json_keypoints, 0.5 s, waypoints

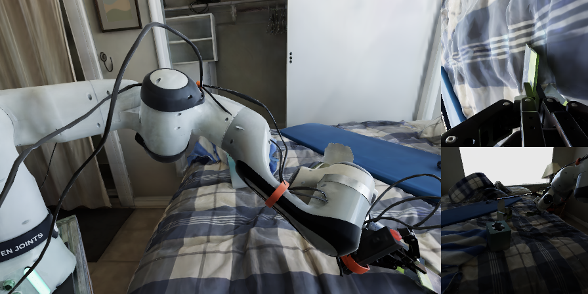R 694 -472 100, 47 -66 -59, -27 53 -81, 6. Camera 125 -553 576, 53 77 -35, 81 -59 -8
{"arm": {"points": [637.4, -393.3, 171.0, 697.5, -479.0, 110.9, 690.3, -465.2, 89.7]}}

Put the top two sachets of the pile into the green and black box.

{"arm": {"points": [633.0, -387.0, 187.6, 691.9, -470.8, 124.4, 686.3, -460.2, 108.3]}}
